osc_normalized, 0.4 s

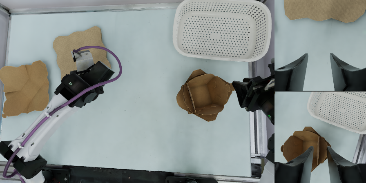R 380 -402 304, 78 34 -53, 30 -94 -16, 28. L 384 96 125, 36 39 -85, 27 -91 -31, 45. Camera 295 -193 872, 10 13 -99, 2 -99 -13

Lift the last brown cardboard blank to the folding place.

[0.000, 0.000, 0.003, 0.002, -0.004, -0.006, 0.35, 0.218, 0.623, -0.182, 0.590, 0.173, -0.010, -0.10]
